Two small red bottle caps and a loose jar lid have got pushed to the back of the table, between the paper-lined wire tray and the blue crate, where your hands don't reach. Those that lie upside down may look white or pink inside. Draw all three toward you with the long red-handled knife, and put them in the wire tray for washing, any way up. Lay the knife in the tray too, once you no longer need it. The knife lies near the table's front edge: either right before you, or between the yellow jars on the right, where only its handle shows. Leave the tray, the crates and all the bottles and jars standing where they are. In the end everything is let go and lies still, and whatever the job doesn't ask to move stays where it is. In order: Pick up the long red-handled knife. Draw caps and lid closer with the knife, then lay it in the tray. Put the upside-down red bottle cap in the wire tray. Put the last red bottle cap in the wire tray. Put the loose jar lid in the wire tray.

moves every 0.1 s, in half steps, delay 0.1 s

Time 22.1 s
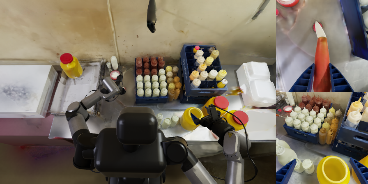C563 R594734337472559576593496537102e590698223 L461790400511593536598496481027e406725331

L489504448e463490485
L489504444e461486484
L489502444
L492502445498502501490
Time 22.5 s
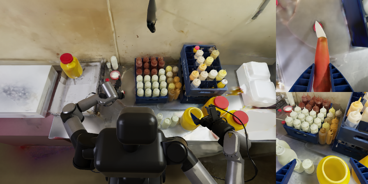C563 R594734337472559576593496537102e590698223 L460790390511593536598496481027e399724328

L490504446
L490504446
L489504444498500501490
L489502444
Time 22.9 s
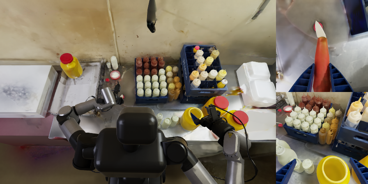C563 R594734337472559576593496537102e590698223 L458790378511593535598495480027e394724324

L490502446
L491502454
L493502464
L495502483
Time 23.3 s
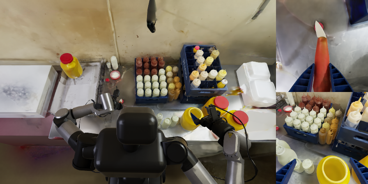C563 R594734337472559576593496537102e590698223 L457790368511593534598495480027e390725320

L498502494
hold
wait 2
L496488502
L497476503498498501490
